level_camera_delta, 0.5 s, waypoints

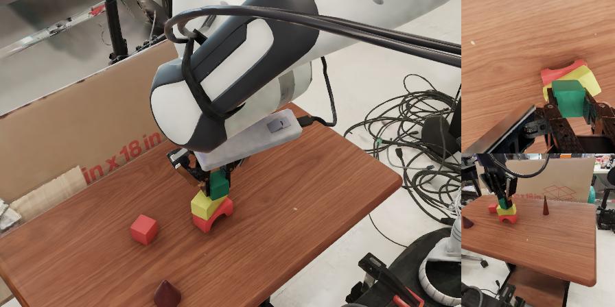R -23 652 569, 0 100 0, -88 0 -47, 29. Camera 730, 0 72 70, 100 0 0

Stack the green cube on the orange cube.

R464471487500541500471
